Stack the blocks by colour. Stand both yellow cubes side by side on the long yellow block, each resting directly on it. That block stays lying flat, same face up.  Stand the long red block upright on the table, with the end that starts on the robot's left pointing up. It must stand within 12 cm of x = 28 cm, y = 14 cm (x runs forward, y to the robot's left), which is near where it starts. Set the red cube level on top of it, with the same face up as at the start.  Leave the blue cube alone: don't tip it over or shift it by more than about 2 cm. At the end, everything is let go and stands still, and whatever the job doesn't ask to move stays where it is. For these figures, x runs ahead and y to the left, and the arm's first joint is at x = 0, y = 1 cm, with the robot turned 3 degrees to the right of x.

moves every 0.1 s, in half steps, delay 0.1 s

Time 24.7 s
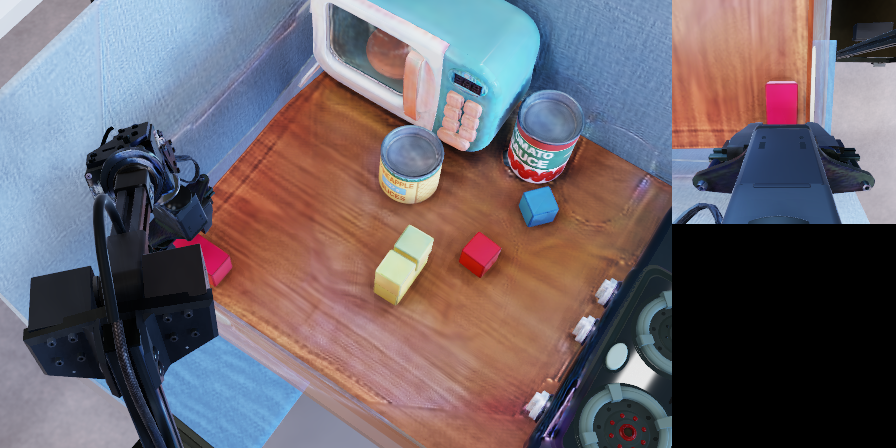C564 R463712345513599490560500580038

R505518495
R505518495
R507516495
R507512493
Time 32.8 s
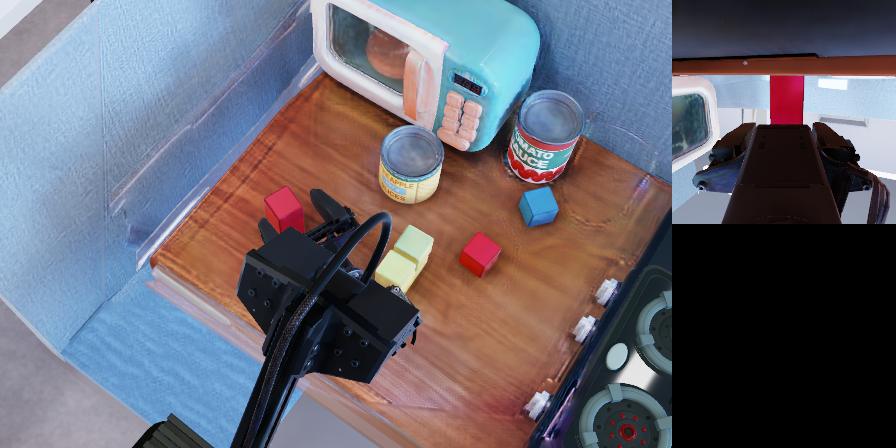C564 R490701350445518582583500556051

R546450462484500482500
R545472474475498475500
R549482486474496473500
R552488494476494473500
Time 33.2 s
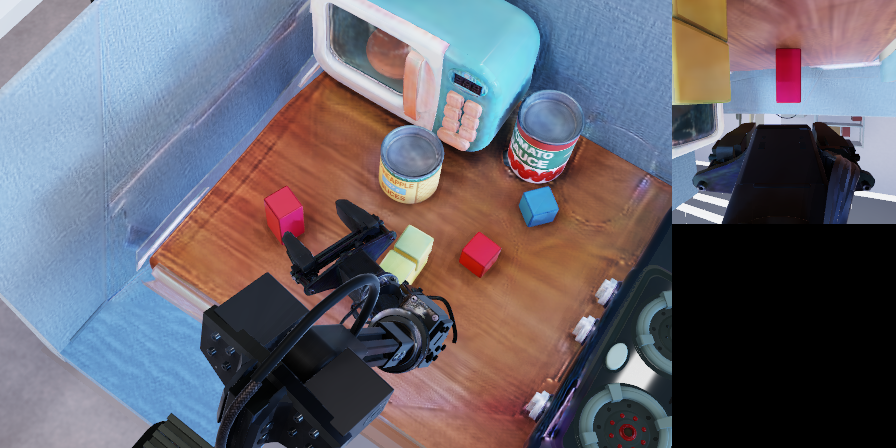C564 R498695344446538575581500559051

R554494499476494473500
R555500501474494471500
R553502502474494471500
R553502502474494473500
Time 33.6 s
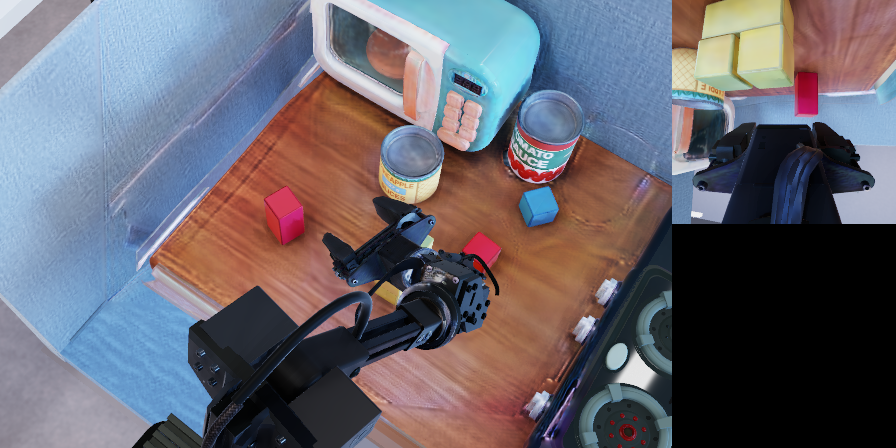C564 R508696343452562562577496564051

R553502502474494473500
R551506502472494473500
R549506502473492475500
R551508502472492473500
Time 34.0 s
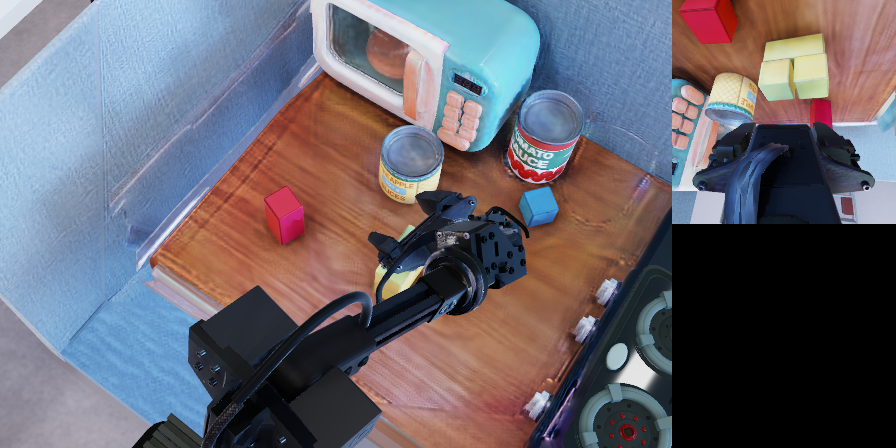C564 R519695343465581547574493567051

R549516502473492475500
R543516505473492477500
R541518505471492475500
R539520503471492477500
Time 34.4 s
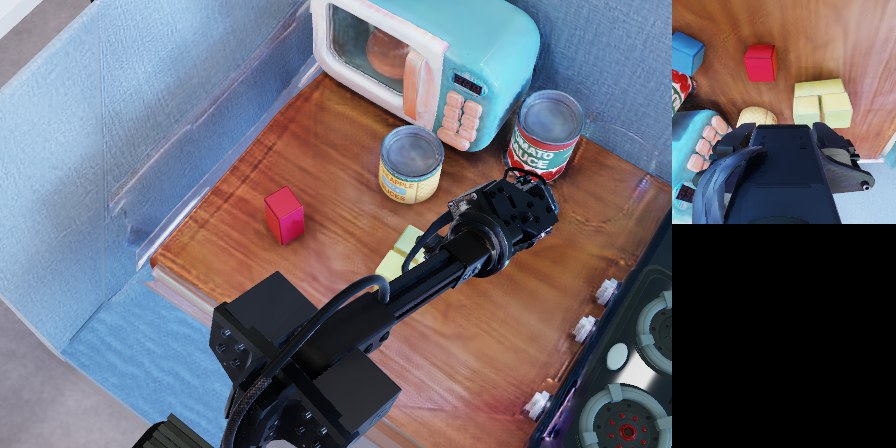C564 R530698343480594529570493571051

R521514504482494488500
R514518502485494490500
R518522498482494486500
R518522500482494486500
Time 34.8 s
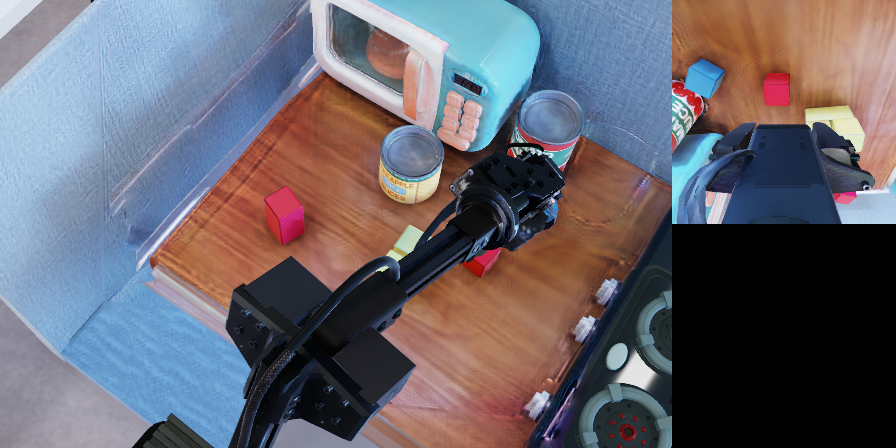C564 R535701343489598516567495574051

R510516503489496491500
R506516501491496493500
R504516500489496493500
R502518500489498491500
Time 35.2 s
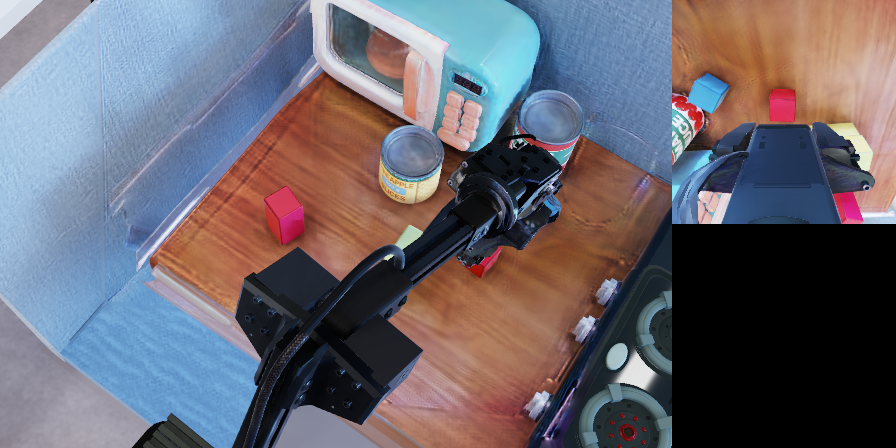C564 R537704343495599509565497576051

R502518502489498491500
R502516502489496493500
R502516502491496493500
R500510500496498497500
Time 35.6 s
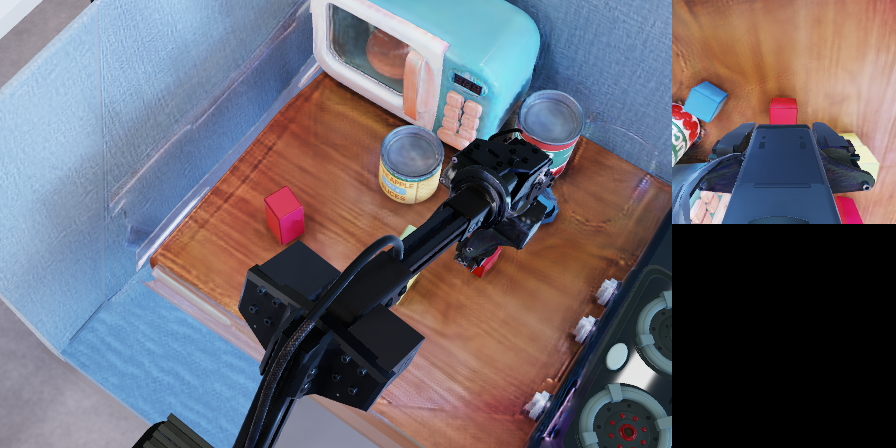C564 R538706343500600502564499577051

R498504502
hold
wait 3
R498512496498498500500
R493526491496500500500
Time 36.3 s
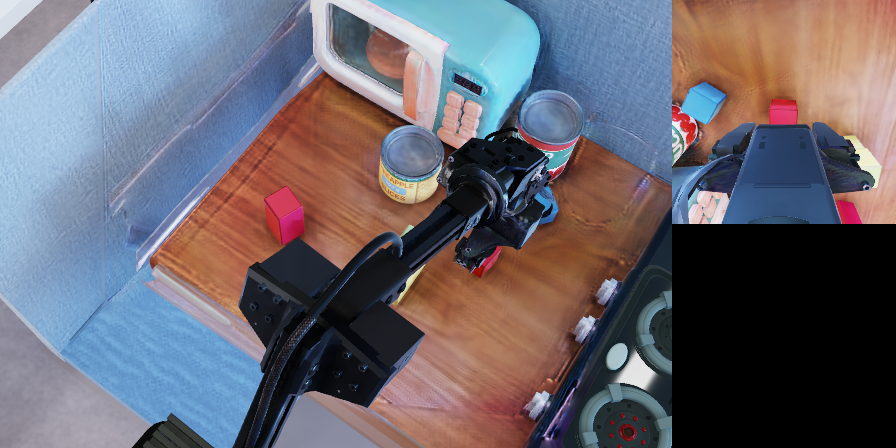C564 R538707343500600502564498577051

R495528491
R495526495
R495526495
R495520495
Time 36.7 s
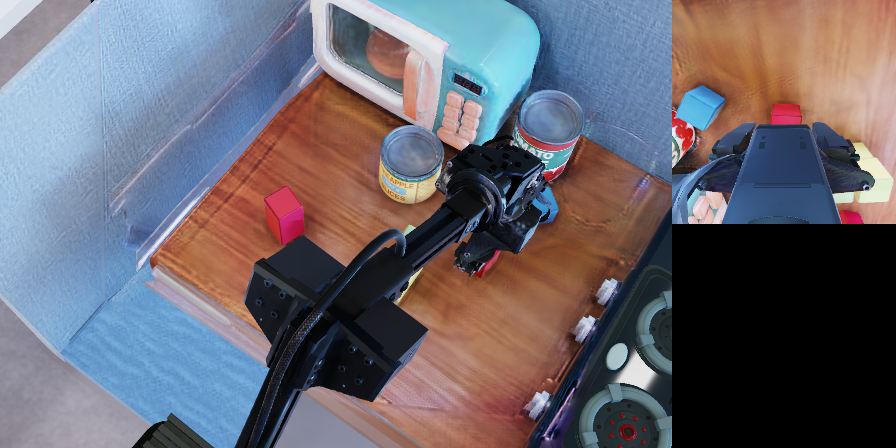C564 R538711343501600502564498577051

R498518496
R498520496
R495520495
R495516495
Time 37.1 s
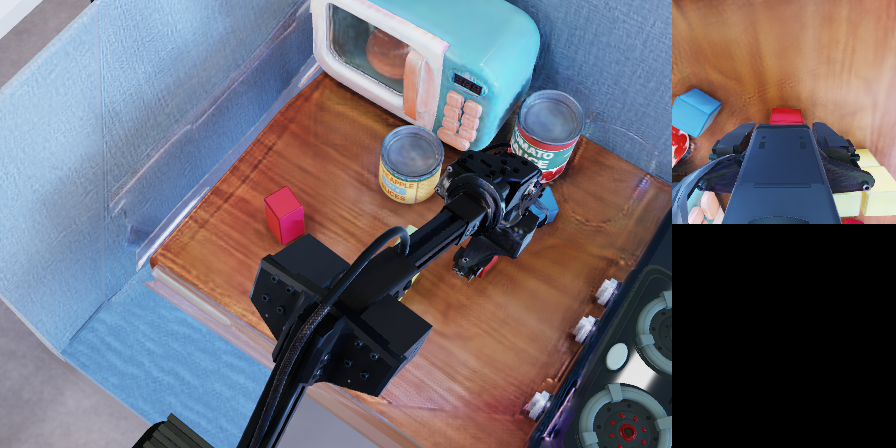C564 R538714343501600502564498577051

R496510497
R498506496
R497504494
R498504496
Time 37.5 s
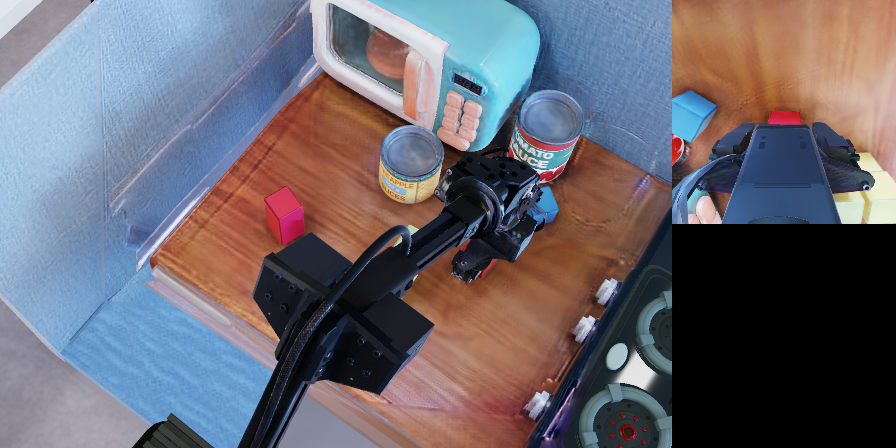C564 R538715343501600501564498577051

R498504496
R498504496
hold
hold
hold
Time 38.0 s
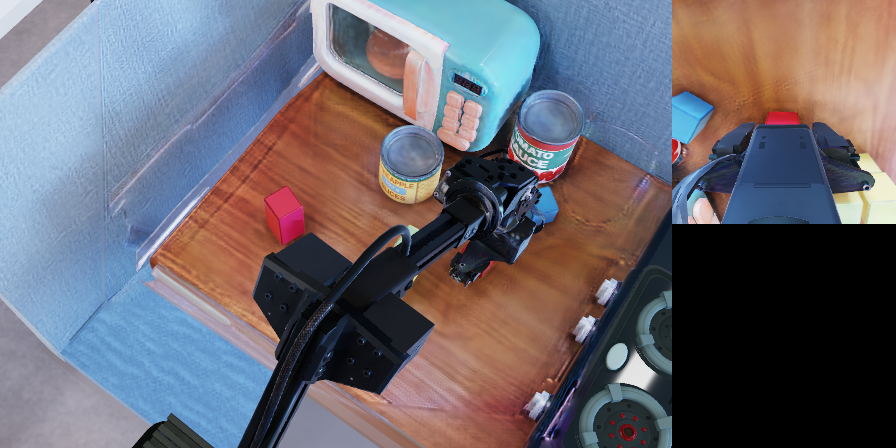C564 R538715343501600501564499577051

hold
R500500500498500502460
R500500500500500500460
R500500500500500500463
R502498500500500500472
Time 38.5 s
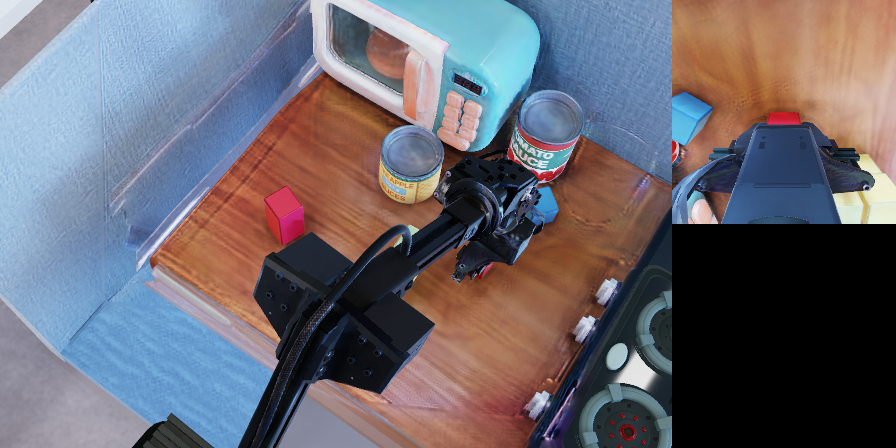C564 R538716343501600501564499577029

R500498500500500500472
R500500500500500500472
R502474502
R500448500
R502418502
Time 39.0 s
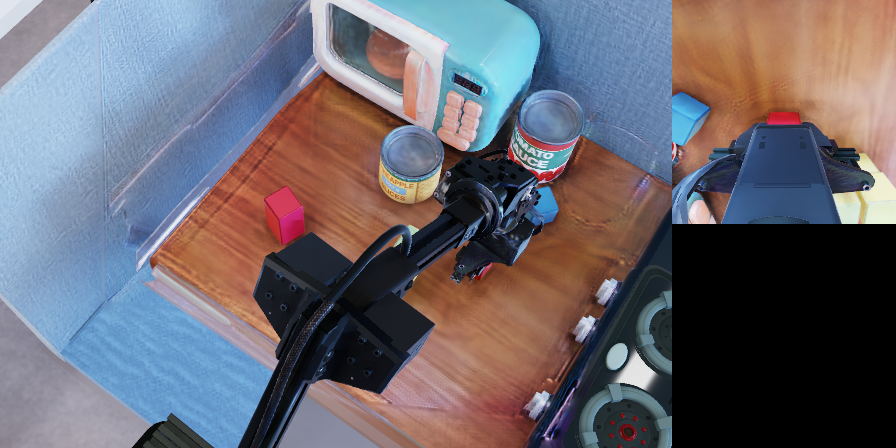C564 R536715341497600497564504577029

R502398504
R481394512505504495490
R458406515503510496490
R438444520504510498490
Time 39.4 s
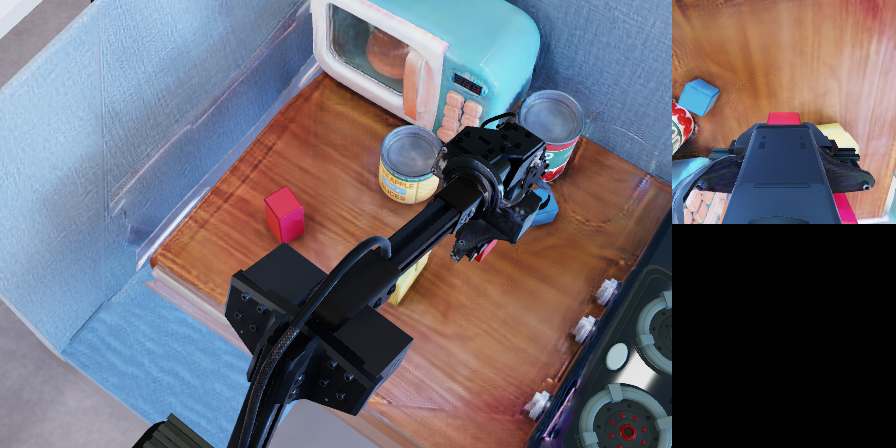C564 R533697342497600497568504574029

R430476519504508498490
R431490515502506500490
R429498515502506500490
R428496517504508500490
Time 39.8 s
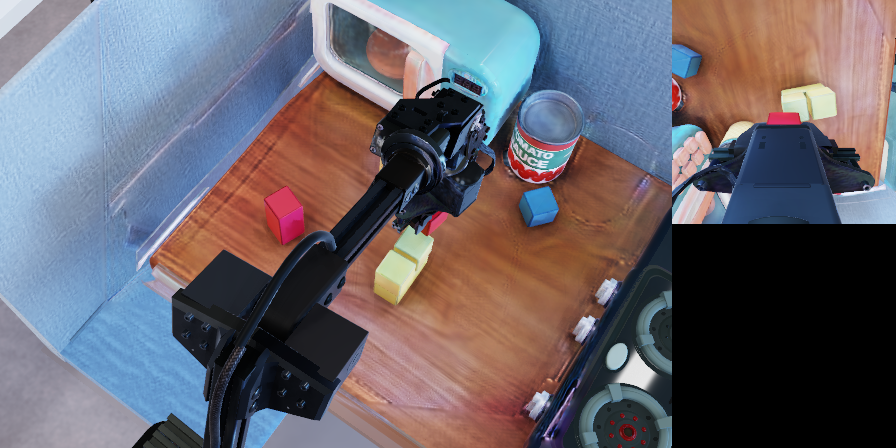C564 R520694346498600497573503568029

R427496515502506500490
R429496515502508500490
R426500517504508500490
R428498517504506500490
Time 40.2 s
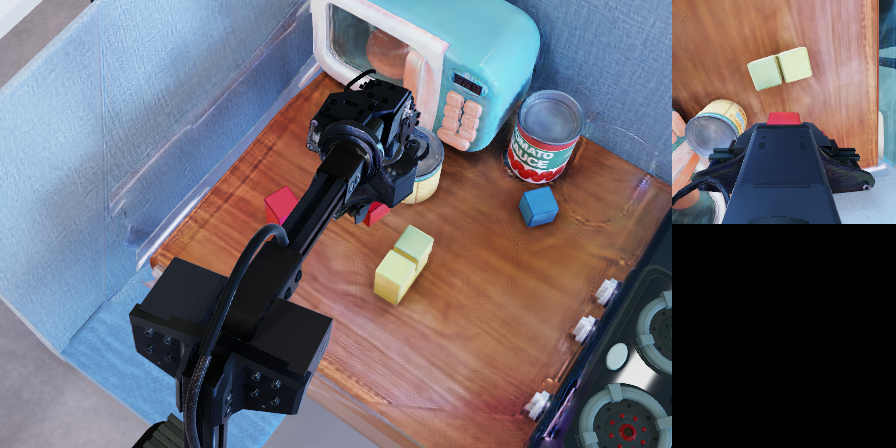C564 R506695348499600497578502562029

R433500514502504500490
R447502511502506500490
R457502509
R465502506502502502490
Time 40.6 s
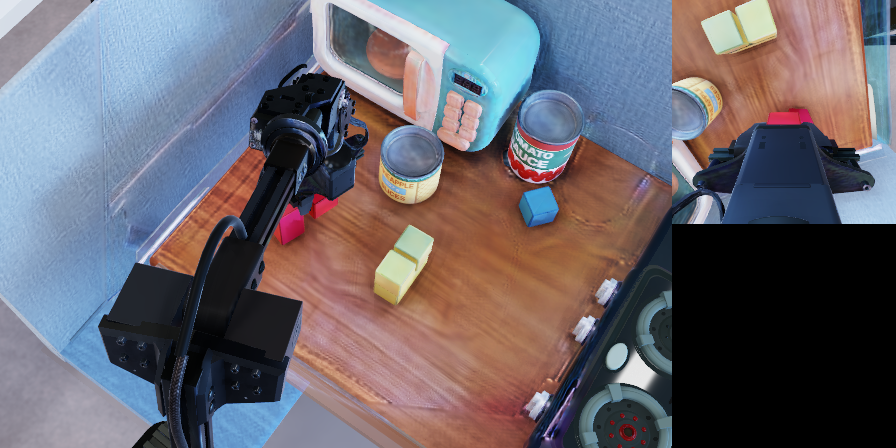C564 R495696351499600497580502560029

R470498506504504501490
R484498504
R486500504
R488502503502502500490
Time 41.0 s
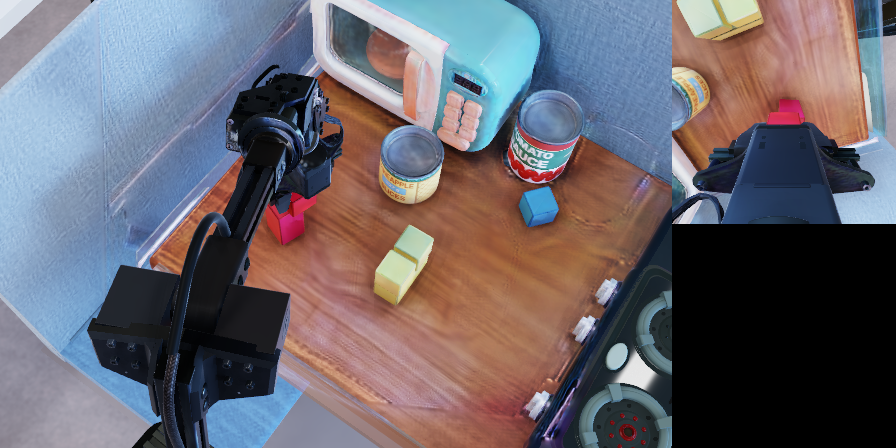C564 R491697351500600498581502558029

R486504502
R484506502502504500490
R484506502
R486506504
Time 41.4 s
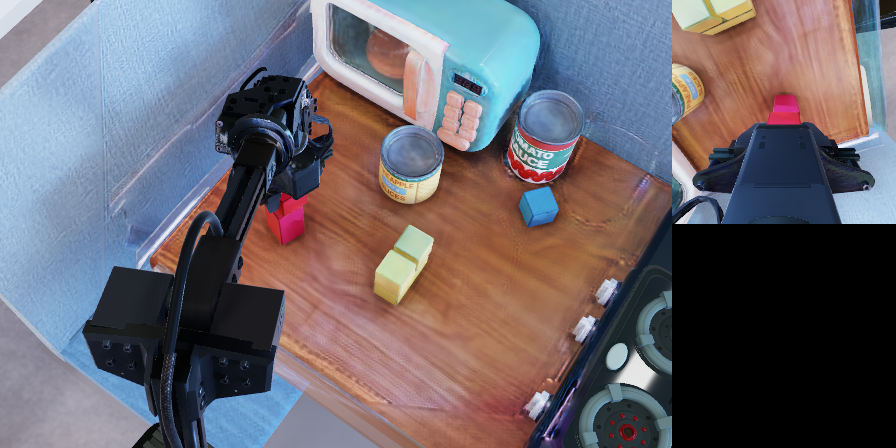C564 R489698352500600499582501557029

R492502503
hold
hold
hold
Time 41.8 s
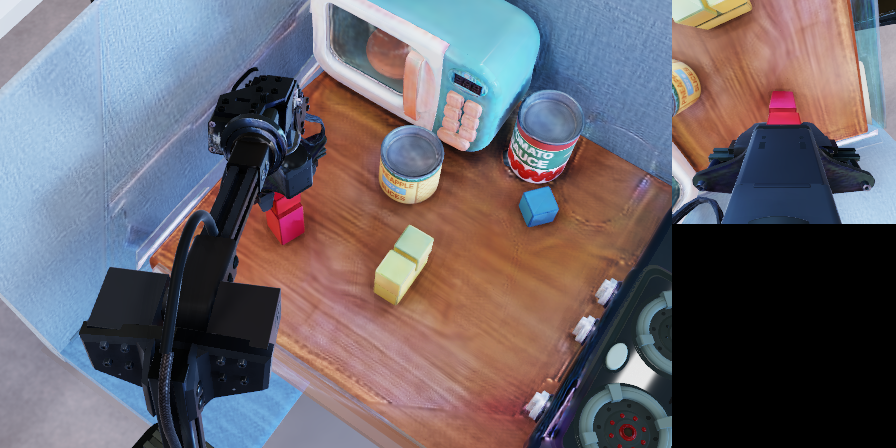C564 R488698352500600500582500557029

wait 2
R504506498
R506508497500502500490
R509510495
R508508497
R504510498498502498490
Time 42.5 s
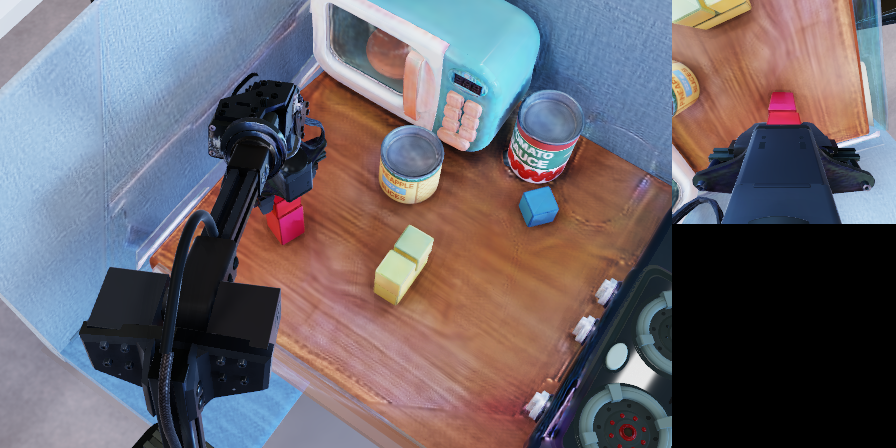C564 R488699352500600500582500557029

R506512497
R504510498
R504506498
R504504498
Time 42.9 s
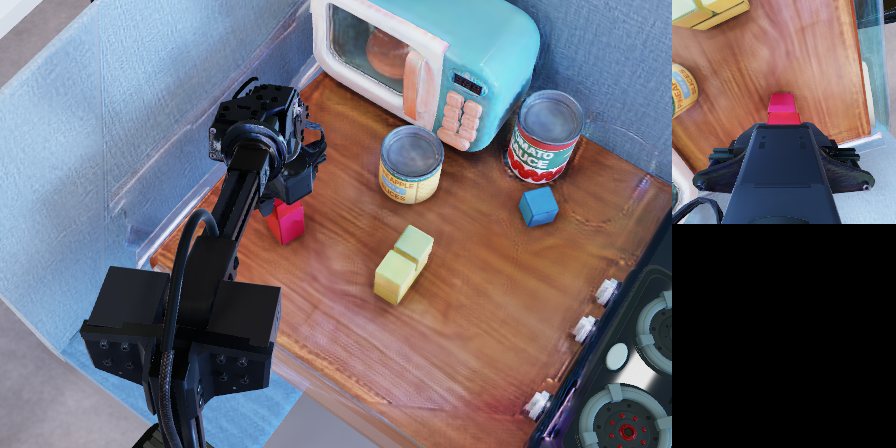C564 R488700352500600500583500556029

R504502500
R504502500
R504502500
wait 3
R500500500500500500523
R500498500500500500523
R500500500500500500519
hold
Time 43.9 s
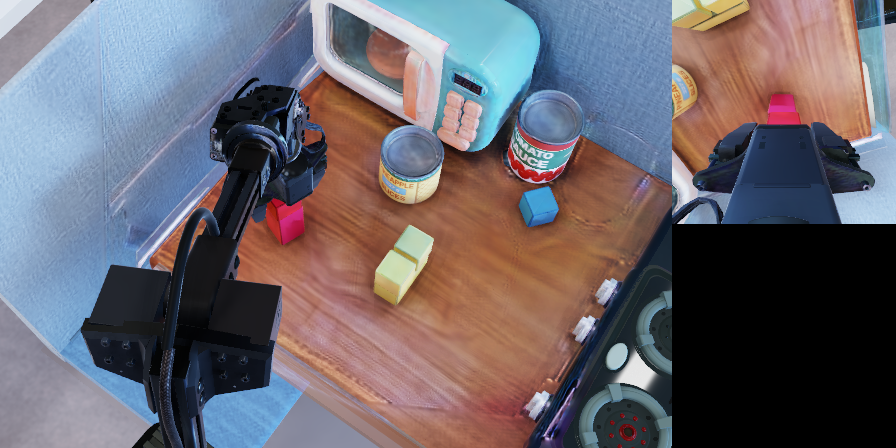C564 R488700352500600500583500556051

hold
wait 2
R500484500
R500464500
R500438500
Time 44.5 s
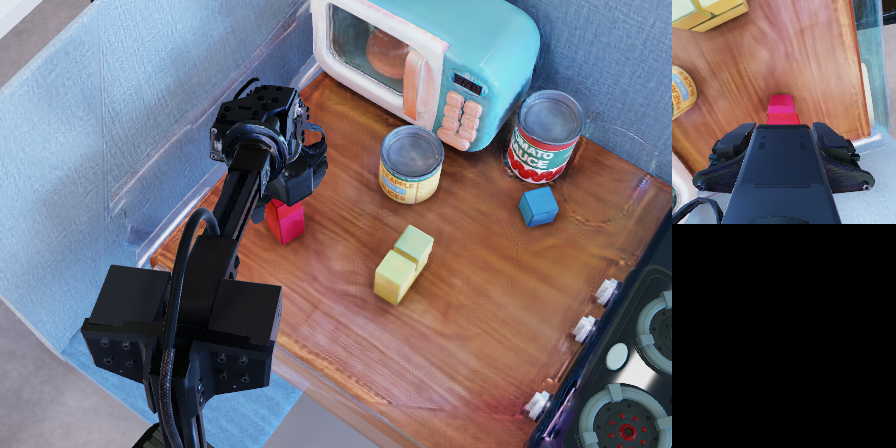C564 R487700350499600496583502556051

R500424504
R501442508506500499500
R503474506
R502492500
